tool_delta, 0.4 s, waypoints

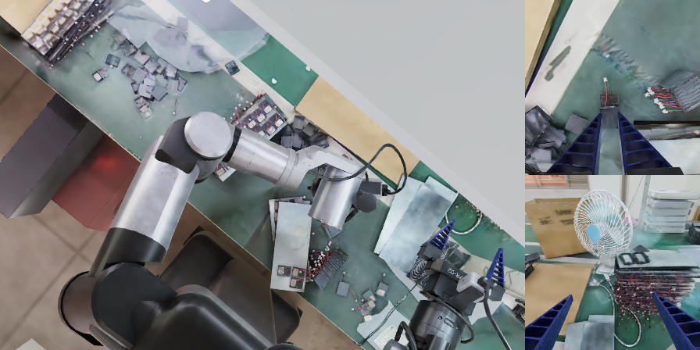R 415 988 -116, 51 25 82, 85 -2 -52, 103. L 151 1198 -22, 9 100 -1, -4 0 -100, 22. Camera 1228, 0 100 1, 100 0 0

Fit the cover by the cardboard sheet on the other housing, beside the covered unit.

L508500505500500501489
